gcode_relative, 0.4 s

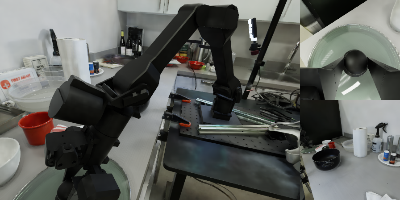R 361 407 75, 38 43 -82, 74 -67 0, 40. Camera 187 549 380, 17 -87 -46, -97 -23 8

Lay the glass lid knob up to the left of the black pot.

G91 G1 X0.2 Y-0.6 Z-1.0 A0.1 B0.1 C0.1 S0.0
